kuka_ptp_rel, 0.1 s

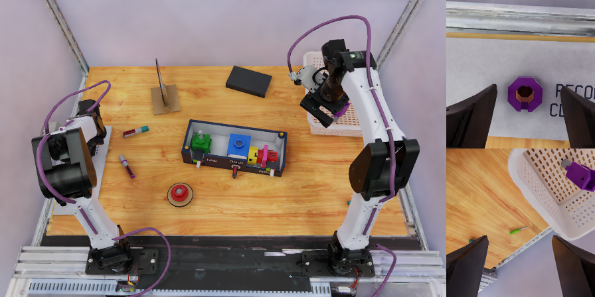R joints 7 109 112 -77 3 -45, 391 -295 206, 25 -2 -97, 75 -62 21, 73. L joints 16 107 64 -31 -44 -71, 325 498 45, -2 72 -69, 100 5 3, 73. Camera -171 17 974, 50 1 -87, 1 -100 0

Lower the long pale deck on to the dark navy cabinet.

R: GRIP(73.0)
L: PTP_REL {A1 -0.03, A2 -0.06, A3 -0.02, A4 0.02, A5 0.03, A6 -0.23}
L: GRIP(73.7)
